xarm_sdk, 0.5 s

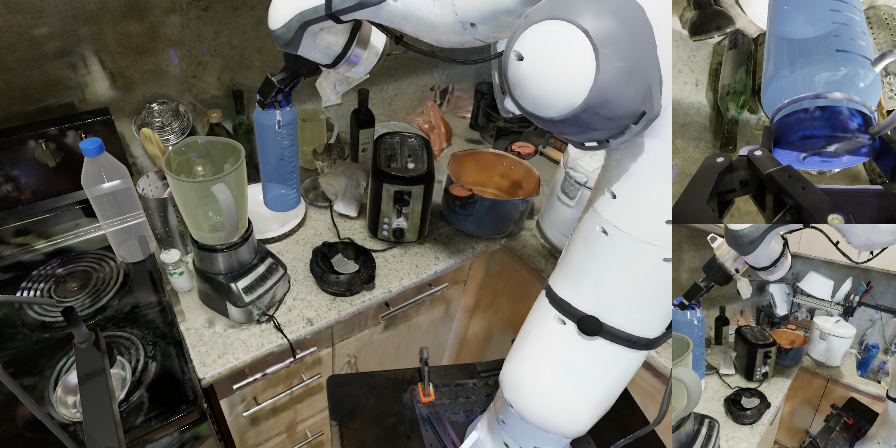R 602 345 354, 39 49 -78, -77 64 2, 72. Camera -254 323 746, 75 -9 -66, -13 -99 0
arm.set_servo_cartesian([601.7, 345.1, 354.4, 178.4, 38.9, -131.0])
arm.set_gripper_position(695)

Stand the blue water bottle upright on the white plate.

arm.set_servo_cartesian([632.8, 391.8, 296.8, 179.8, 40.1, -129.1])
arm.set_gripper_position(310)
